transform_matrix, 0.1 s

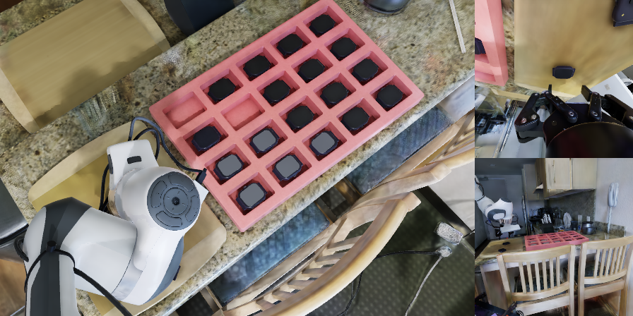R 520 197 74, 24 47 -85, -89 46 0, 76. Camera 308 -38 848, 35 0 -94, 0 -100 0
matrix: -0.394 -0.887 0.241 0.520 -0.752 0.462 0.470 0.197 -0.528 0.005 -0.849 0.074; gripper: 0.076

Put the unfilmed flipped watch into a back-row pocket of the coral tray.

matrix: -0.455 -0.878 0.150 0.526 -0.829 0.479 0.287 0.191 -0.324 0.006 -0.946 0.071; gripper: 0.075
